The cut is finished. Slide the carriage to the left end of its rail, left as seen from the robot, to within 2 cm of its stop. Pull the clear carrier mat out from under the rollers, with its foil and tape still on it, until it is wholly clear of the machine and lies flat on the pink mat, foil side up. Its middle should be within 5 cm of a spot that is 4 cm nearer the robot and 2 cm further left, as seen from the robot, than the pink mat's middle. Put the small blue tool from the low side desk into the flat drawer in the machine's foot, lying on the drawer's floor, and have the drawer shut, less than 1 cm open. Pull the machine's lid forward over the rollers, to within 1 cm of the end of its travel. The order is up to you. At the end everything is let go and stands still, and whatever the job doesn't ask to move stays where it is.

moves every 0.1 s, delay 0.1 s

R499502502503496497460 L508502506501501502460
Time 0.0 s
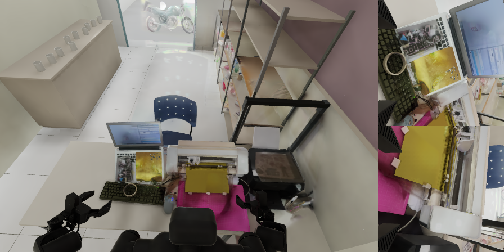C547 R588769365480558579597502523108e577755240 L392736346534557575591502457108e399742237

R499504505505492494460 L517504511502503504460
R499513505508487490460 L535508521505507507460
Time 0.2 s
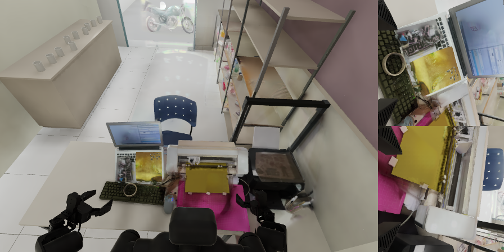C547 R588768366479556580596497527097e577754238 L393737348534557575590504457097e399743238

R498515508511483487460e525476475 L547511530507509510460
R498521506511481485460e532476483 L558513534507510511460
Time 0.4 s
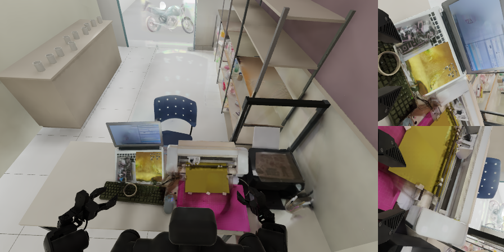C547 R587769369475551582592486537067e580751234 L400739353533556576588512453068e400744238

R498521507512479484460 L561513535507511512460
R498522509513478483471 L563513535507512512464
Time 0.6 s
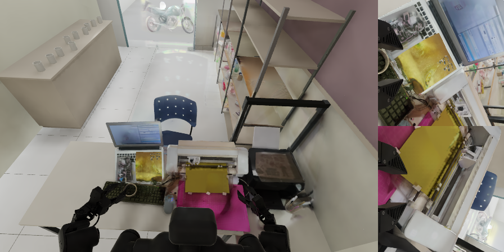C547 R587772371468546583583471548042e587747231 L411741360533555577583522449043e400746240

R499521511514478483485 L563515534507512512478
R498519514515477482494 L564516533507512512489
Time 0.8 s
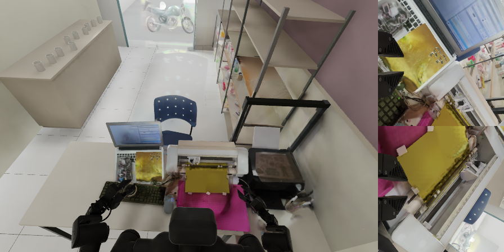C547 R586775373460542582569456557023e592745234 L423744368533553578577533445021e397745244

R499519515516476481500 L565517532507512512500
R499517516517476481500 L565517531507512513500
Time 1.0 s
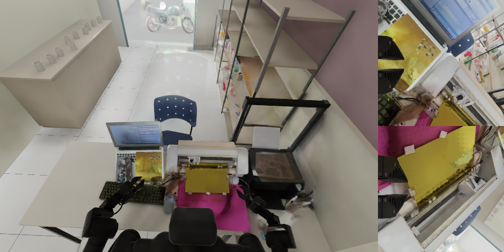C547 R585779375452539579551440561020e598745241 L435747375533551579569544442015e391743251

R500517517517476481500 L564518530507511513500e469484566
R499516518517475481500 L559518527507510512500
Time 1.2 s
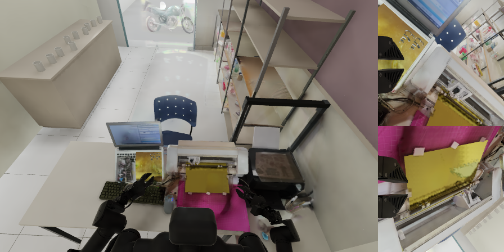C547 R584782378443537574530426560020e604745252 L448750382534550580560554441015e385741263

R500514520517476481500 L555518524506509512500
R501509519515481485500 L551517524507508513500
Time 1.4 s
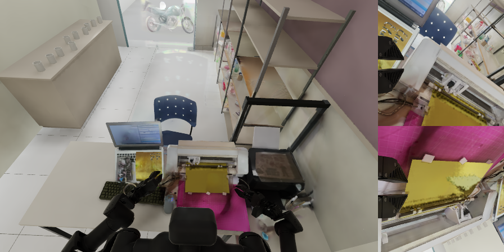C547 R583786380435537566507416554020e609744266 L459753387535548580552562441015e381738277

R502504517512485488500 L552515524508508513500
R501502514510487491500 L556518525508508513500
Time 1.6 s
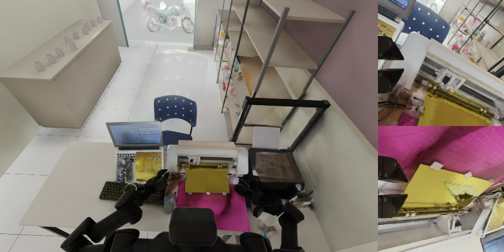C547 R583789383431538561491412546020e610742279 L469756392534546582543570442015e383738290

R501500513509489492500e510477535 L561520526509509514500
R500501512509489491500e512475527 L562522526509509516500
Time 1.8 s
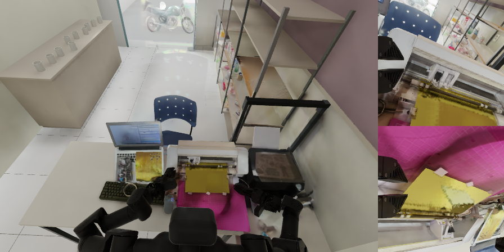C547 R583790385428538557482409538020e612739288 L481759398535544583533577446015e390740302

R499507507508487489500 L561523526509508516500
R497508509509485488500 L561522527510508516500
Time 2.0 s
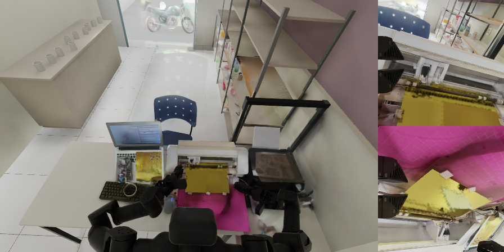C547 R584791387426540554473409531020e614734293 L494763403535541584521584450015e399741313

R498508512512483487500 L559523527510508517500
R497506510510485489500 L556522526510507516500
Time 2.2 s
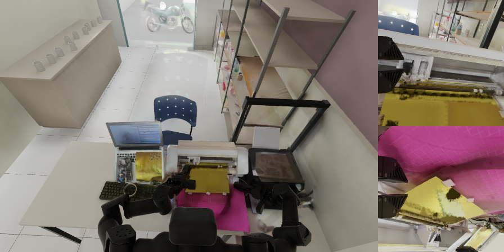C547 R583793389424543549462410520020e614731299 L507768408535539585509589456015e409742322

R497506506507489491500 L553520526510507515500
R499503503503495495500 L538515520507505511500
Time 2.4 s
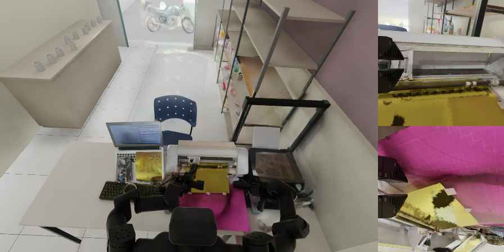C547 R583794390423545544454412510020e614728303 L519772413536536586497593462015e420741329

L524509515505503508500
L511504508503501504500
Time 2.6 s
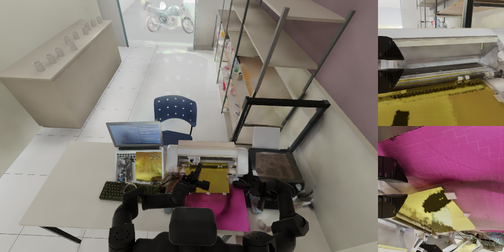C547 R583795391423547543451413508020e613728304 L526774416536535586489594467015e427740332

L504501502
hold
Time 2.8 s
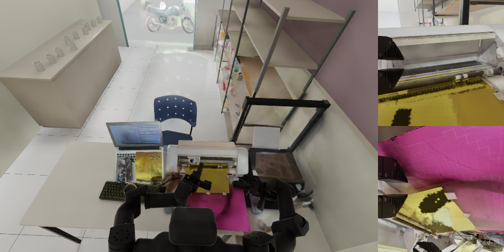C547 R583795391423547543451413508020e613728304 L528775417536534587487594468015e429740333

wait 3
R495501502 L503503507
R489503504 L505506514
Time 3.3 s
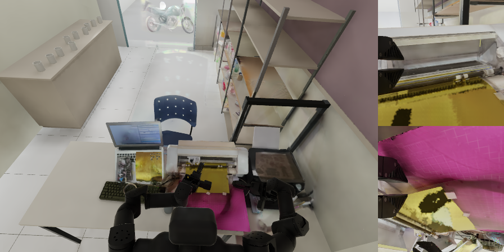C547 R582795391423548542451413508020e613728304 L528775418536534587487594469015e430740333

R486502505 L507510522
R487502504 L509512527
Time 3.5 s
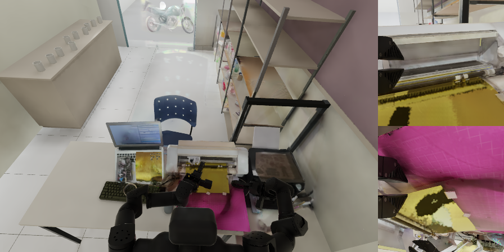C547 R580796392423548542451413508020e613728304 L530777421536534587487594469015e432740333

R489501503 L508510525
R490500503 L505508521
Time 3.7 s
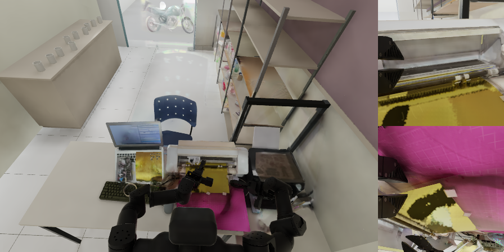C547 R578796393423548542451413507020e612729305 L532779426536534587487594469015e436740334

R492500503 L502504512
R492500504 L499501504
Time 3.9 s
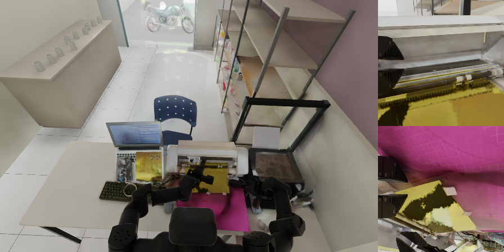C547 R576796393423548542451413508020e611730305 L533781430536534587487594469015e439739334

R494500503
R497499502
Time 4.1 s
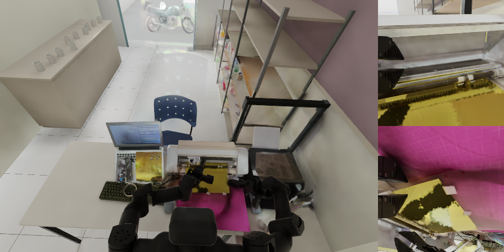C547 R575796394423548542451413508020e611730305 L533781430536534587487594469015e439739334

hold
hold
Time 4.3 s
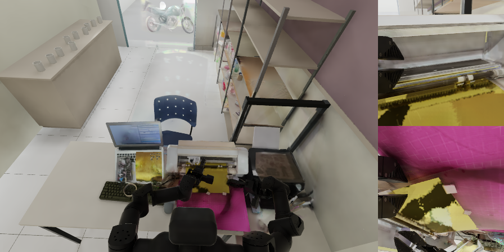C547 R575796394423548542451413508020e611730305 L533781430536534587487594469015e439739334

R500499501501500501481 L493500500
R500500500501500501481 L485500500
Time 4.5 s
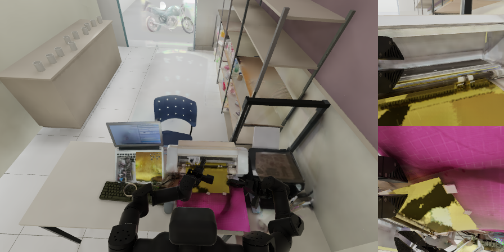C547 R575796394423547542451413507016e611730305 L533781430536534587487594469015e438739334

R500502499500500500488 L478501500
R501503499499500499491 L477501498
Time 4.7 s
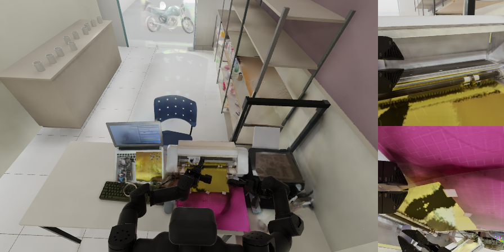C547 R574795395422546543452413506010e611730305 L530781430536534587487594469015e435739334

R500502488500499499491 L473501500499499500500
R500501477500498500491 L472501501
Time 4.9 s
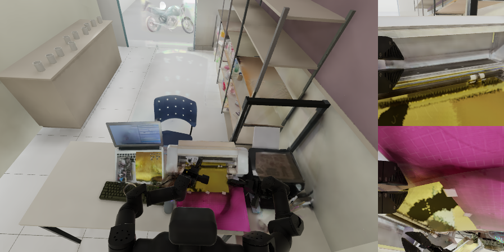C547 R574795394422547543451413507010e611731304 L525781430537534587487594469014e431739333

R501502459500496500491 L477501501
R500502448500495500491 L480501501
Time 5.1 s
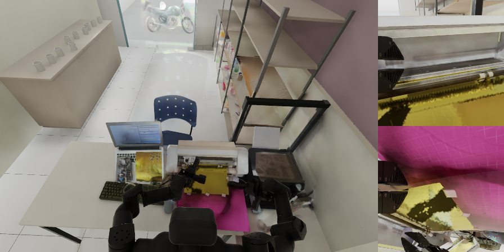C547 R574795389421546541451413505009e613731299 L520781430536534587487594468014e426739333

R500504441499495499492e527487452 L484501500
R499504439499495499492e527479454 L486501501
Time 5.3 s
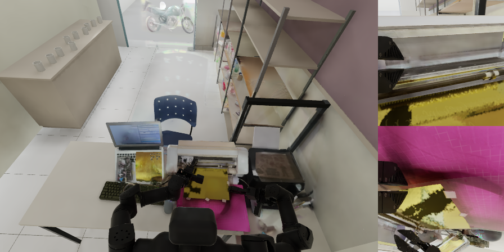C547 R573795379420546539452413503009e618730290 L517781430536534587487594468014e424739332

R499505437498494499493 L491498493
R498504437498494500493 L493494484
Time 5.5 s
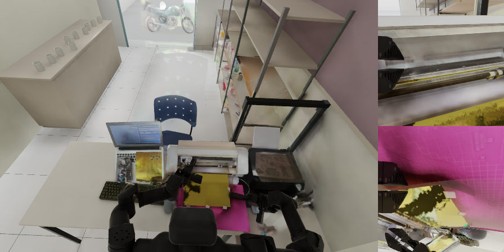C547 R573795367419546536451413501008e623726280 L515780430536534587487594468014e421739331

R499503451499496500493 L494493474498499500500
R499503463499497500494 L494493467495499500500
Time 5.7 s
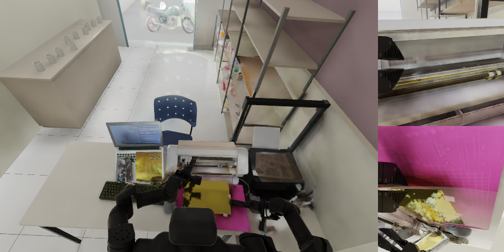C547 R572795356418546534451413500007e626721273 L513779426535535587487594468014e419739330

R499502480 L495501471488497499500
R500500492 L494508479482494499500
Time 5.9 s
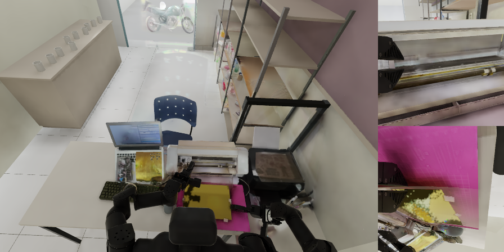C547 R572796350417546532451413500007e627718270 L511779420534540585488591462014e416739330

L493510486479492499500
L494509490478491498500
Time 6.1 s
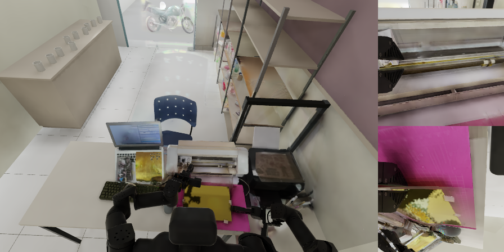C547 R572796349417547532451413500007e628718269 L509782415530553579490584447014e417738330

L492511491478491499500
L491511491478491499500
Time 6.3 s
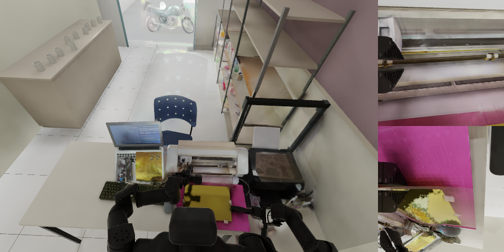C547 R572796349417547531451413500007e628718269 L508785412525566571494574433014e420737333

L491511492478491499500
L491512492478491499500
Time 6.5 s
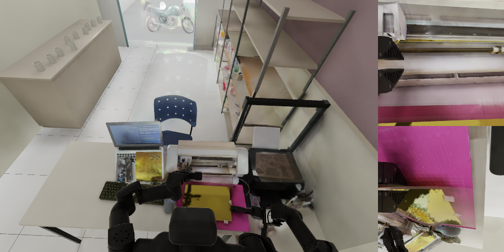C547 R572796349417547531451413500007e628718269 L506788410521577560499561421014e422735335

L492509495483493500500
L494506498488494500500
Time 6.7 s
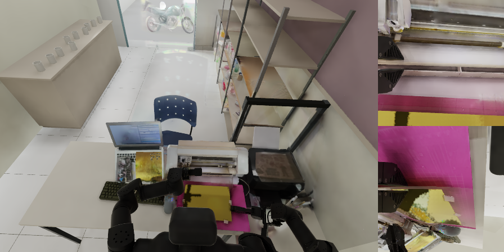C547 R572796349417546531451413500007e628717269 L505790408518586548503548413014e425733337

L497503499494497500500e507501501
Le503504498
